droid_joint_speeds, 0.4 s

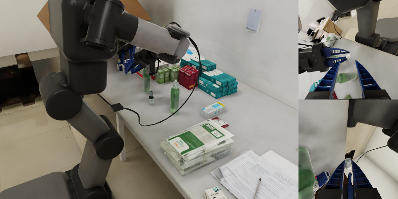R joints -71 -24 67 -73 65 -76 -124, 224 101 161, -59 43 -68, -78 -10 61, 21. L joints -54 83 -76 -99 -29 -63 69, 239 154 194, -32 -78 -53, -55 61 -57, 49. Camera -270 -960 708, 42 74 -53, 87 -50 0

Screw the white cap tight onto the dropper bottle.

[-0.05, 0.00, 0.07, 0.03, -0.09, 0.02, -0.02, 1.00, 0.00, 0.00, 0.00, 0.00, 0.00, 0.00, 0.00, 0.51]
